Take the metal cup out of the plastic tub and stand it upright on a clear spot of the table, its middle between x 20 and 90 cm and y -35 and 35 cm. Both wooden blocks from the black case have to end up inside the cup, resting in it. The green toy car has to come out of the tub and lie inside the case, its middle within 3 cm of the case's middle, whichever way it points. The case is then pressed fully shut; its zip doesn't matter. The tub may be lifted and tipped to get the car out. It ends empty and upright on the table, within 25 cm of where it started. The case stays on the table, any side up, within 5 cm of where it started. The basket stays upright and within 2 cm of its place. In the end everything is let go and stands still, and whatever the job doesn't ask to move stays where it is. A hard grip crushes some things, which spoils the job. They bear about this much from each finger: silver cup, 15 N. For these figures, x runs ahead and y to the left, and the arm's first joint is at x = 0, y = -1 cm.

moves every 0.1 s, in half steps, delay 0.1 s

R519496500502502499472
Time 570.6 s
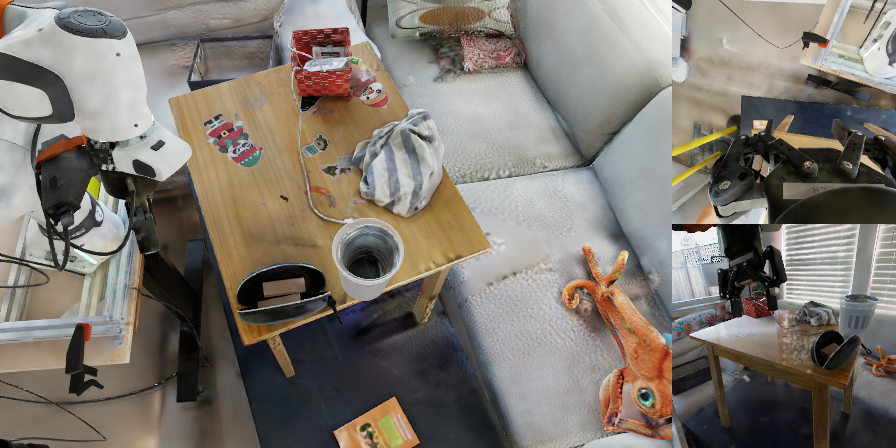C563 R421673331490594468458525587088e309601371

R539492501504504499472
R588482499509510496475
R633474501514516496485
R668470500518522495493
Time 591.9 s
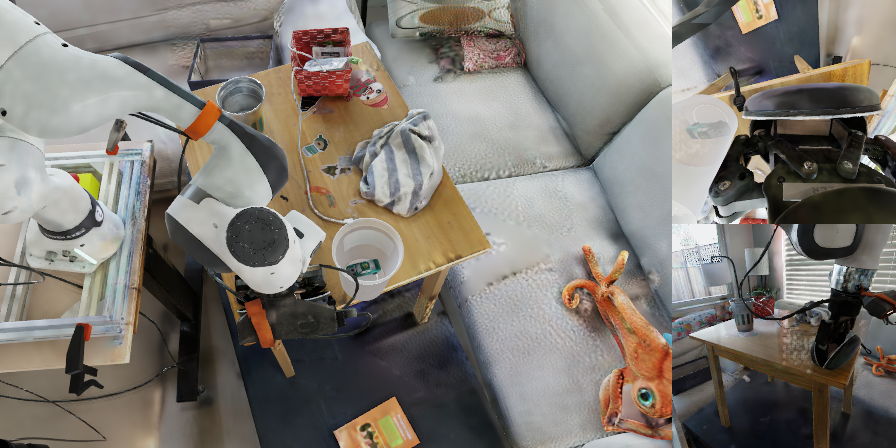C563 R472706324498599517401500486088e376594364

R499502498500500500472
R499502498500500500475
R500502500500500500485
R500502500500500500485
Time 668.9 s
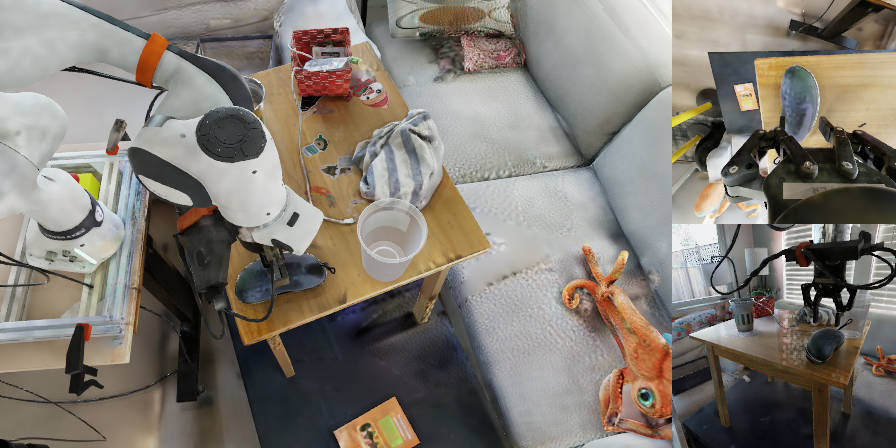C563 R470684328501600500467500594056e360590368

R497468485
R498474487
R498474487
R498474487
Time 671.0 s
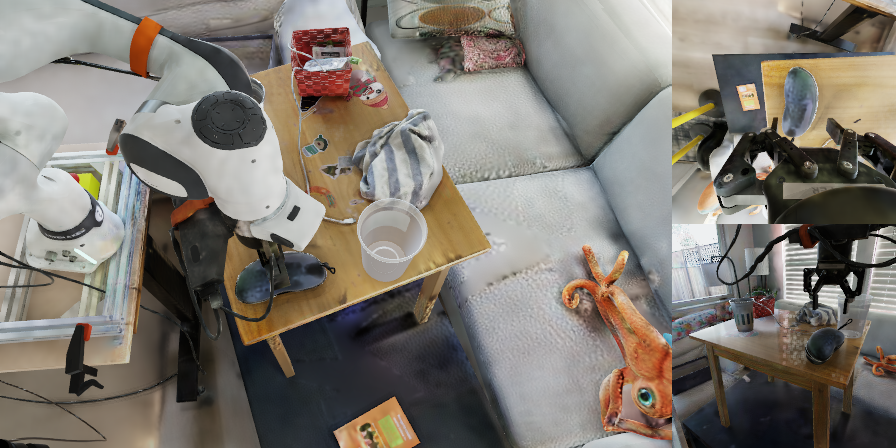C563 R471675326499600500467500594084e360590368

R496422512
R492448510
R491474508
R493490507
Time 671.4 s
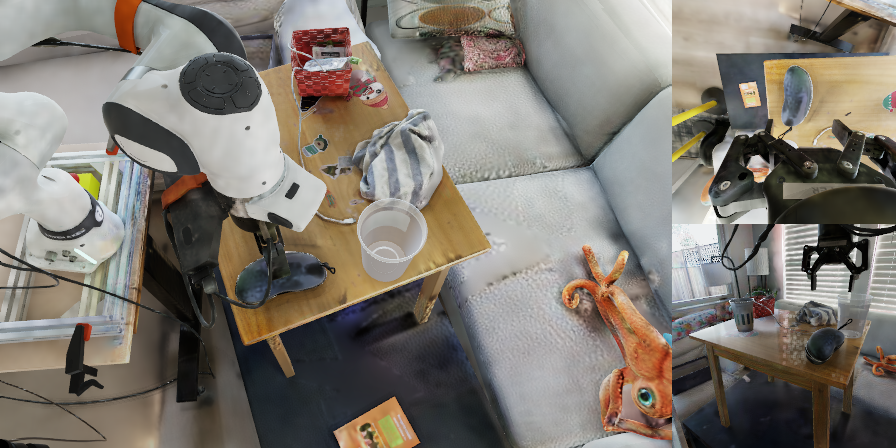C563 R471666326500600500466500594089e359590368

R493498507
R493498507
R493498507
R494498506
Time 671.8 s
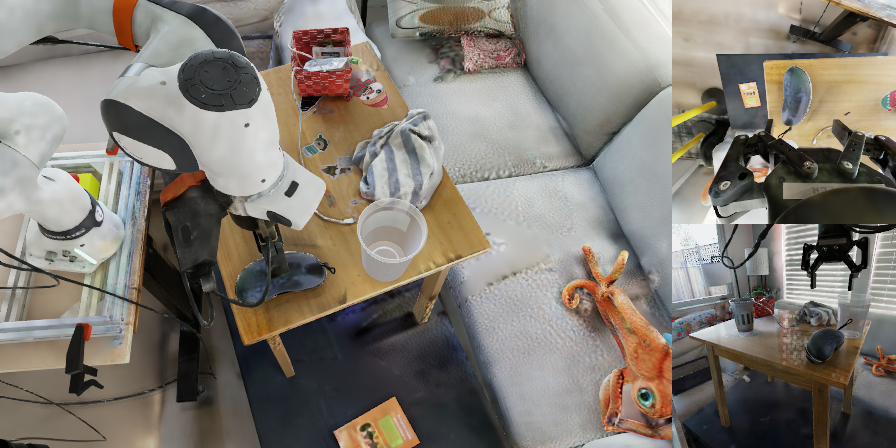C563 R471666327500600500467500594089e359590369

R496498505
R495498503
R497498502
hold
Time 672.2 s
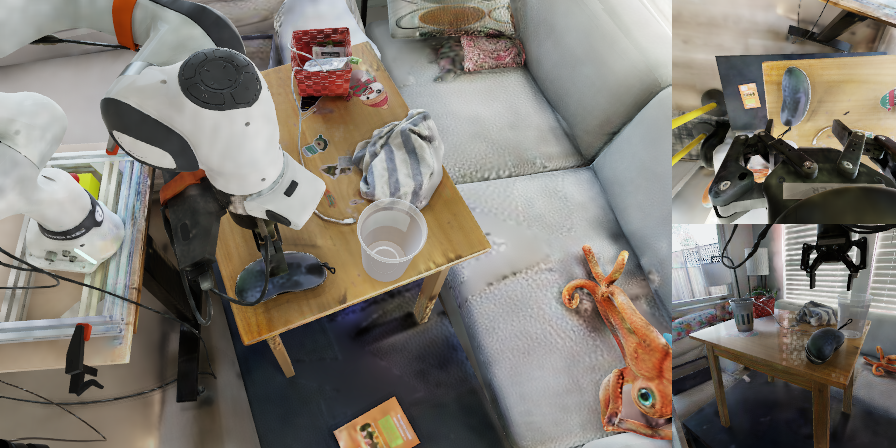C563 R471666327499600500468500595089e358590369

hold
hold
hold
hold
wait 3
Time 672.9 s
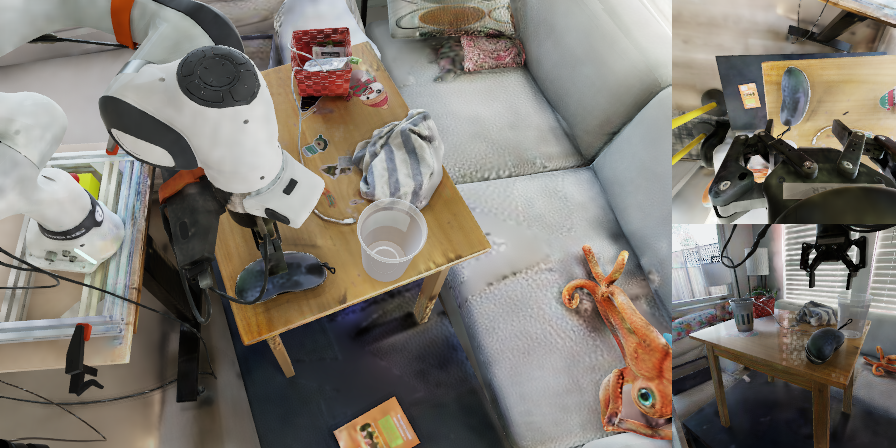C563 R470666327499600500467500595089e358590369

hold
hold
hold
hold
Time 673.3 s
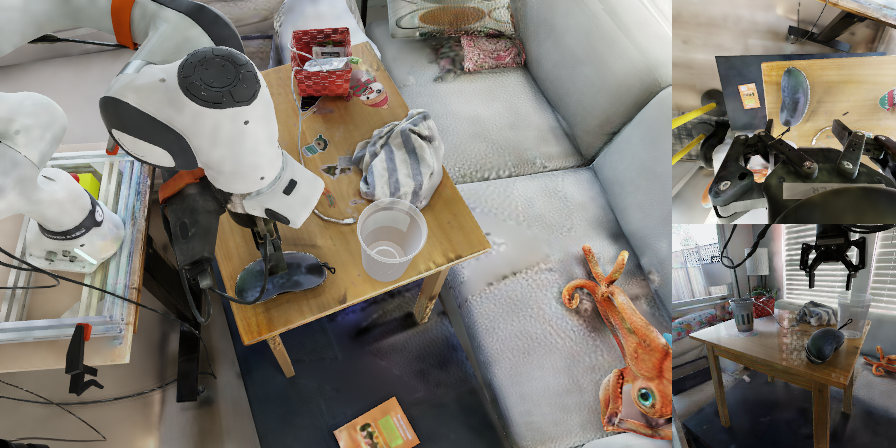C563 R470666328499600500467500595089e358590369

hold
hold
hold
hold
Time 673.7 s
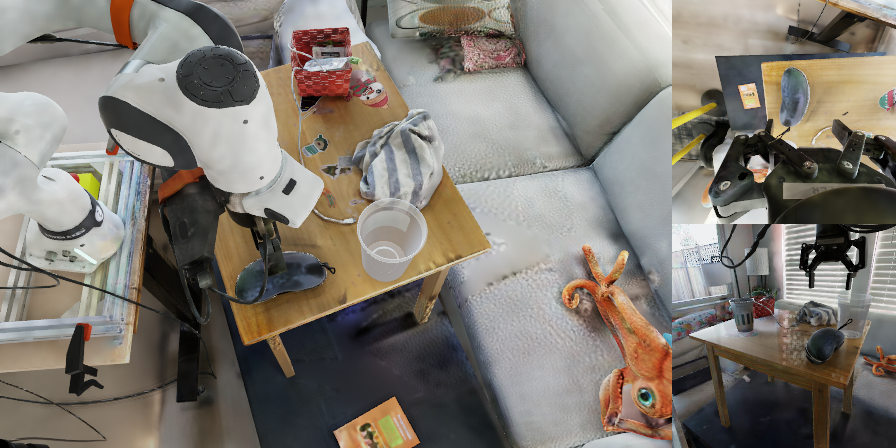C563 R470666327499600500467500595089e358590369

hold
hold
hold
hold
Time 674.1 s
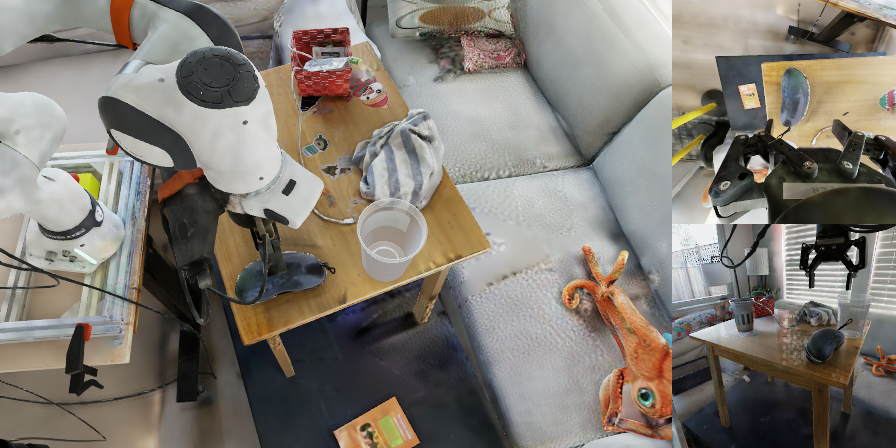C563 R470666327499600500468500595089e358590369

done
